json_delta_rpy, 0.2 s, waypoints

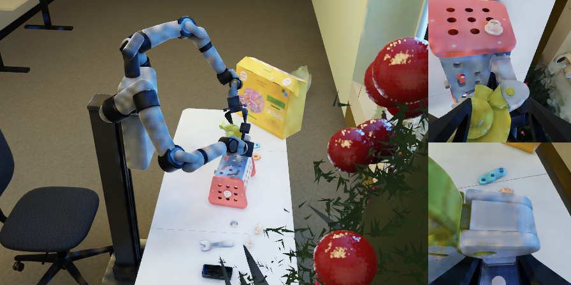R 432 117 187, 12 80 -59, 99 -16 -2, 32. L 399 189 261, 29 -48 -83, 95 6 30, 55. Camera 500 -1527 1342, -10 82 -56, 99 12 0

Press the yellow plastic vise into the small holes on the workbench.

{"right": {"position": {"x": -3.8, "y": -10.0, "z": -20.1}, "rotation": {"roll": -2.1, "pitch": 1.5, "yaw": -0.1}, "grip": 0.00}, "left": {"position": {"x": 0.1, "y": -0.2, "z": 0.2}, "rotation": {"roll": -0.1, "pitch": 0.0, "yaw": 0.0}, "grip": 0.62}}
